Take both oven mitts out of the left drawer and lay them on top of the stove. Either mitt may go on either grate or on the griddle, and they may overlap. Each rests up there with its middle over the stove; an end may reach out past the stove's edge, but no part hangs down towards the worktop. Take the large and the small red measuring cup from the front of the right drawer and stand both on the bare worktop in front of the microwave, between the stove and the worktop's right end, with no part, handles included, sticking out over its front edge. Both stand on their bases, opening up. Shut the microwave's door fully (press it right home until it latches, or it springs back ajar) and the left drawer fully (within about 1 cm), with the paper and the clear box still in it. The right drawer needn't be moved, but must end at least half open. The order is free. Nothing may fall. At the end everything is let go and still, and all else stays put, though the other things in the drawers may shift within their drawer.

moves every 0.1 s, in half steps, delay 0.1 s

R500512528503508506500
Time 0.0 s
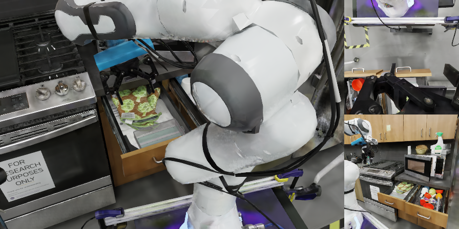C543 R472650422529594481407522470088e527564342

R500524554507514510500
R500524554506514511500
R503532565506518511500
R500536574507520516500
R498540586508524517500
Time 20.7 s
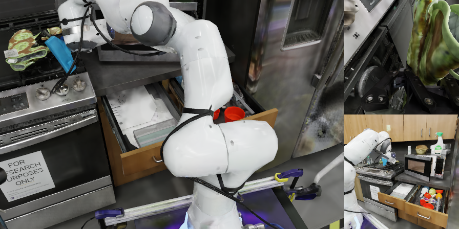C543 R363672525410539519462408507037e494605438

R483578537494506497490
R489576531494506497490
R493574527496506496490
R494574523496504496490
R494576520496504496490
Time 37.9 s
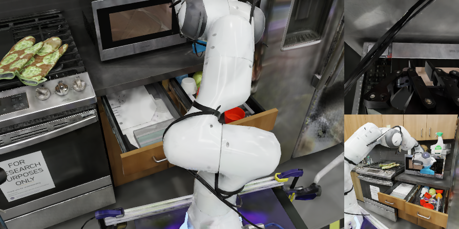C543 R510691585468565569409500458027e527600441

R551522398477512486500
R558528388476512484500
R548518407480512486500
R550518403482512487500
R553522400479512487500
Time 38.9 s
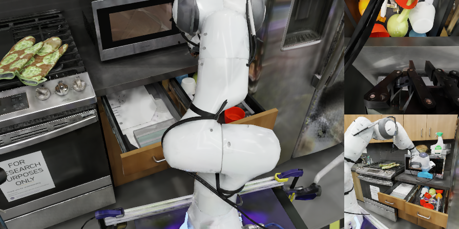C543 R523703563481581555406503465027e524590435

R545518410484510490500
R547518408484510490500
R547520405484512490500
R553528394483512489500
R543518412486510491500
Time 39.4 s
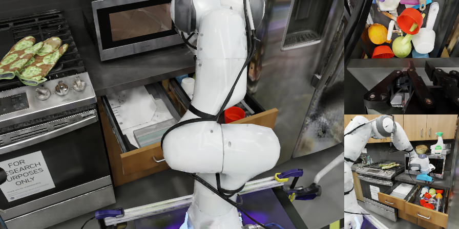C543 R531711551488587547405504468027e522588433

R544520411486510491500
R547522408484512490500
R551530398483512489500
R538518414489510491500e501472476
R537518415489510491500e504474476
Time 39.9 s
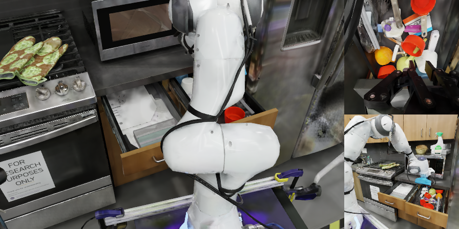C543 R538720540494592539405506471027e521588433

R540516418490510493500
R541518417490510493500
R543514421490510493500
R537508432493508493500
R531504441494508494500
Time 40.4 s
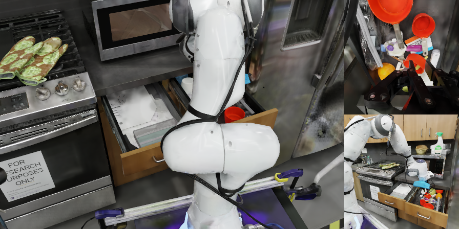C543 R542726531498594534404508473027e522588433

R527500448494508494500
R526500449494508494500
R526500452496508496500
R523500452496506496500
R521500453496506496500
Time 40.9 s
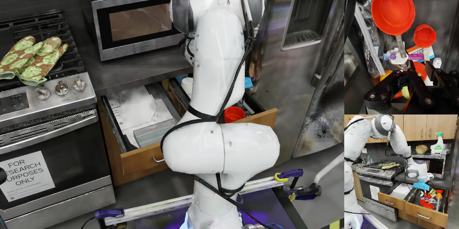C543 R545728527499595531404508473027e522588433

R523500455497506494500
R523498458497506494500
R520496463497506494500
R518492468499506496500
R517492469499506496500
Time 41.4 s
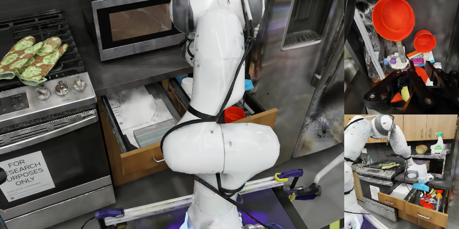C543 R546730525500595530404508474027e522588433

R516492470499506496500
R516492470499506496500
R513490473
R504488479
R499488487
